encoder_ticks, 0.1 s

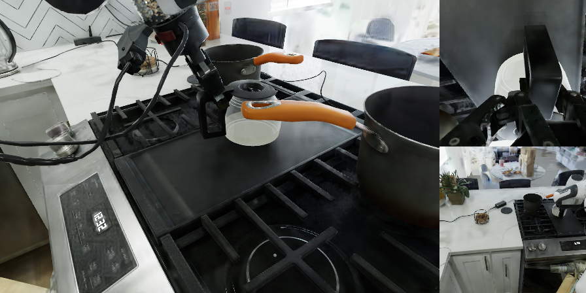R joints -15 3 -36 -124 1 151 7, 406 -501 123, 22 -33 -92, 84 54 1, 27. Camera -58 -641 333, 80 25 -54, 26 -96 -5
1881,2085,1636,637,2057,3764,2124,27

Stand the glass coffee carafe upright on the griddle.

1877,2109,1635,647,2074,3789,2110,0
